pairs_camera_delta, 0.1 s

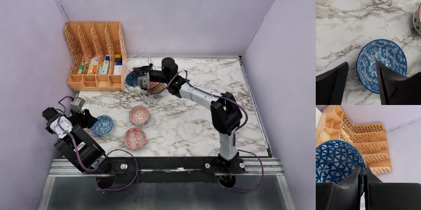R -113 -172 872, -98 -14 14, 3 -79 -61, 5. L -355 70 947, 42 -36 84, 91 17 -38, 50. Camera 961, 0 -49 -87

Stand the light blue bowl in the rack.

R: position x=+31 y=-16 z=-48 rotation rx=+17.0 ry=-5.4 rz=-1.6 grip=-5 | L: position x=+0 y=+0 z=+0 grip=+1
